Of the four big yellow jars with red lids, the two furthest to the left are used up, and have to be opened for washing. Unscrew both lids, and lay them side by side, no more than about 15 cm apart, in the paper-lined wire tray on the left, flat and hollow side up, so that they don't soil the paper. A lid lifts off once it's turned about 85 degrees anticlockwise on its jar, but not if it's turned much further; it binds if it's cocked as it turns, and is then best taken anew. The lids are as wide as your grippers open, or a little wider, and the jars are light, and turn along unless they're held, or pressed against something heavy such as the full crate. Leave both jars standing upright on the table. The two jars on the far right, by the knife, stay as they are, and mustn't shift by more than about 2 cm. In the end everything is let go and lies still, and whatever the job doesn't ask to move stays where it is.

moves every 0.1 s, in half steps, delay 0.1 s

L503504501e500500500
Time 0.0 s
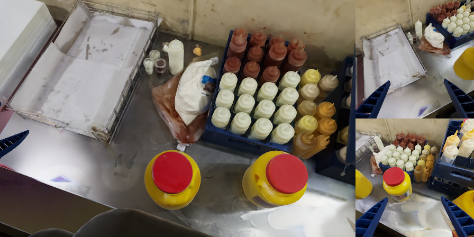C566 R602635249491558581600504508102e566599142 L406637311554558561575499434102e379632214

L513514501499506498500e504504498
L526526500500512496500e506508498
L539538499501514493500e510512494
L553550498503518490500e514514492
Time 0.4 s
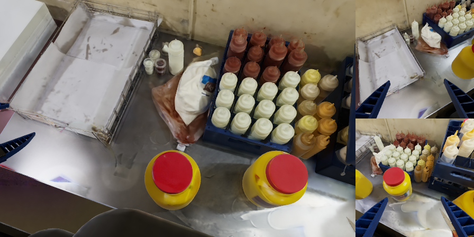C566 R602635249491558581600504508102e566599142 L410641311558557558572498430102e379633214

L564560493503522490500e516516491
L575566489502522488500e518518491
L584570483503522486500e521520489
L592570477504522483500e524520486
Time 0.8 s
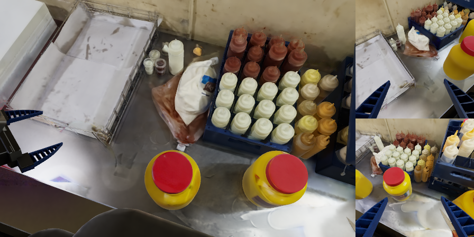C566 R602635249491558581600504508102e566599142 L424653310570551550559497420102e383636212

L600568470506522482500e526520485
L609564464507522480500e528520484
L611556459507518480500e528520484
L613548454507516480500e530518483
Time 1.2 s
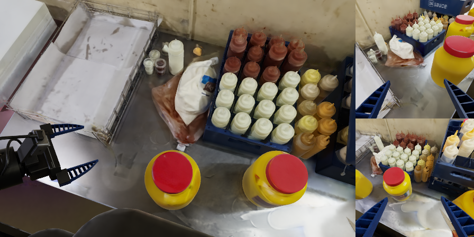C566 R602635249491558581600504508102e566599142 L445667304583539540545496411102e388640210

L611540448508516482500e530516483
L606532448508514482500e528514484
L600524448506510482500e526512485
L590518450505508485500e524510486
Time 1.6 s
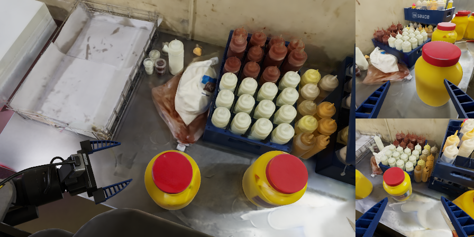C566 R602635249491558581600504508102e566599142 L467674294591525533535498406102e394643207

L579510455505506487500e521508487
L565506463504506490500e518506491
L547504472501504493500e514506492
L526502485e508502494
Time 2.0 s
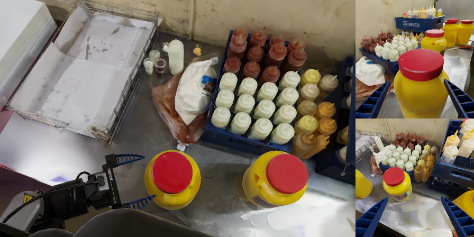C566 R602635249491558581600504508102e566599142 L482676286594516529530499405102e398645204

L510500494e504500498
hold
hold
hold
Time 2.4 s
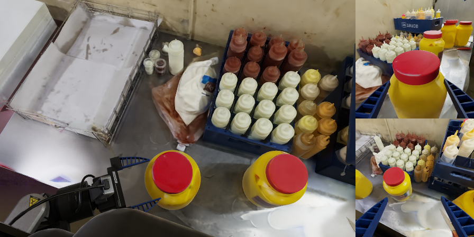C566 R602635249491558581600504508102e567599142 L484677285594515529530499405102e398645204

hold
R499504503e501502502
R491512510501498502500e506510504
R480526519500494506500e512522508
R467536531501492508500e519532514
R457546542502488510500e523542519
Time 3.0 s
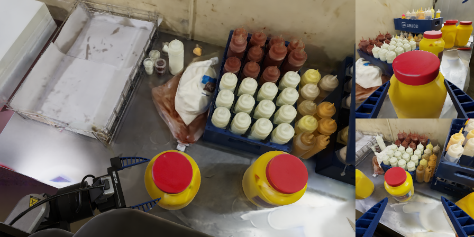C566 R600639251488558581599506510102e568602143 L484677285594515529530499405102e399645204

R441550552503484512500e528550525
R427554560503482512500e531554533
R413552566505478511500e531556539
R399550570505474511500e535558548
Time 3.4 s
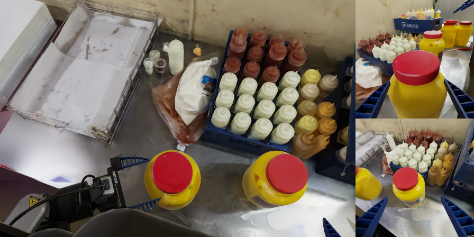C566 R588650262475556579597513521102e573612149 L484677285594515529530499405102e399645204

R388546570504470509500e536558557
R377540568502466506500e537554563
R368532563503466503500e536550567
R362524554505464502500e533546569
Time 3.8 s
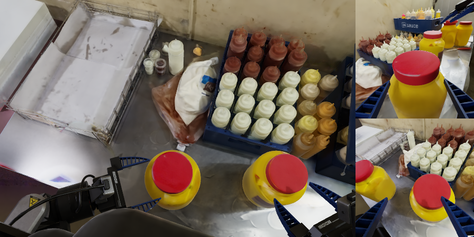C566 R565660275457553573590518541102e580623160 L484677285594515529530499405102e399645204

R362520544506462500500e530540572
R367516535507464497500e529532575
R371512523507464495500e526526574
R379510511506464493500e523520573
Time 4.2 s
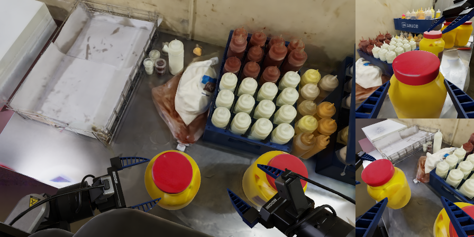C566 R539665283440551562577514562102e586631174 L484677285594515529530499405102e399645204

R389508504508468493500e521514567
R403508496508470493500e516510560
R416508489505472491500e514506555
R433506489505478491500e513502547
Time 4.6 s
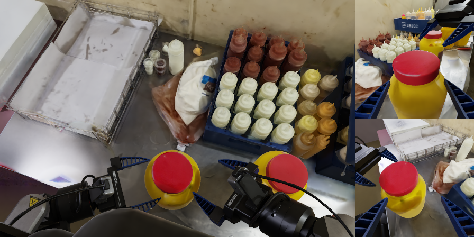C566 R518667284431552550562507578102e590634187 L484677285594515529530499405102e399645204

R448504489506482493500e509500537
R464504491505486496500e506498526
R478502494503492497500e504498516
R492502497e503500507
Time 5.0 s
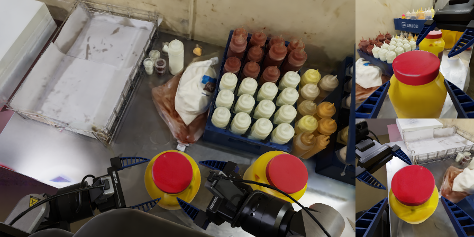C566 R508668282428554544553502585102e592634194 L484677285594515529530499405102e399645204

hold
hold
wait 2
R497508503 L508508503
R493516505 L516516507
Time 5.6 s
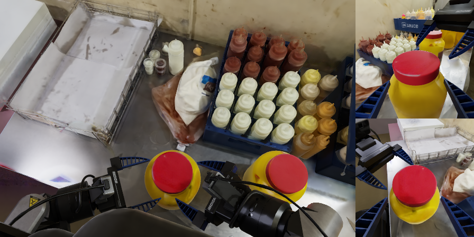C566 R507669282428554543552501585102e592634194 L485677285594515529530499405102e399645204

R489518509 L523516508
R485516511 L525512509
R483510511 L523506508
R485508511 L520504507
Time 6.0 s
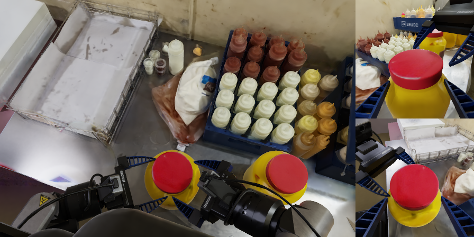C566 R505672283428554543552501585102e590637196 L489680286594516529530499405102e401648206

R489504509 L516502507e492504516
R490502508 L513500505e490502517
R492500506 L507502501499502498460
R493500505 L502502499499502498460
